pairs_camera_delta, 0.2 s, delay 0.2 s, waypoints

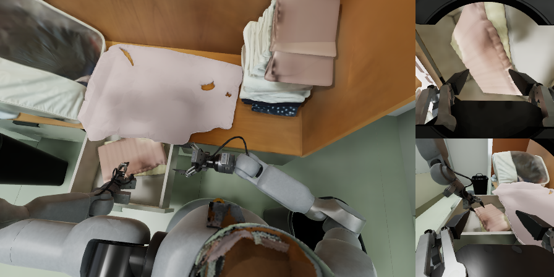R -134 79 877, -96 -8 27, 17 -94 30, 98. L -400 160 1056, -1 -28 96, -22 94 27, 89. Camera 1280, 0 -30 -95

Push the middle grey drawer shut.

R: position x=+0 y=+0 z=+0 rotation rx=-0.1 ry=+0.1 rz=+0.2 grip=+1 | L: position x=-13 y=+13 z=-49 rotation rx=-0.5 ry=+0.5 rz=+0.2 grip=-14
